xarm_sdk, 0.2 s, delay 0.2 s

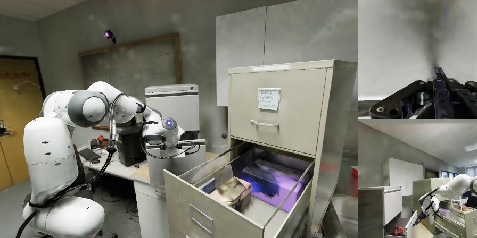R 639 59 292, 56 42 -72, -57 82 3, 0. Camera -172 -552 744, 81 54 -23, 54 -84 -6
arm.set_servo_cartesian([639.0, 58.6, 291.8, 177.7, 43.9, -146.5])
arm.set_gripper_position(2)

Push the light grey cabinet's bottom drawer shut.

arm.set_servo_cartesian([744.7, 120.2, 296.8, 180.0, 49.0, -144.7])
arm.set_gripper_position(0)
